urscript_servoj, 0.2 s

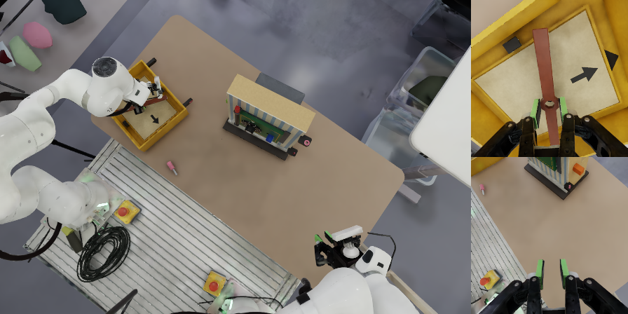R joints -54 -38 28 -132 49 91 -86, 424 -386 307, 20 48 -86, 81 -58 -14, 23. L joints 4 -12 -2 -146 -1 134 39, 439 425 60, -1 -1 -100, -58 -81 1, 28. Camera 361 -111 1267, 11 8 -99, 59 -81 0
servoj([-0.9432, -0.6551, 0.4968, -2.2961, 0.8468, 1.5894, -1.5024]) # right
rq_move(182) # right
servoj([0.0775, -0.2051, -0.0285, -2.5395, -0.0110, 2.3458, 0.6831]) # left
rq_move(167) # left

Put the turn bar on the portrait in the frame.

rq_move(183) # right
servoj([0.0772, -0.1951, -0.0291, -2.5453, -0.0089, 2.3639, 0.6815]) # left
rq_move(255) # left
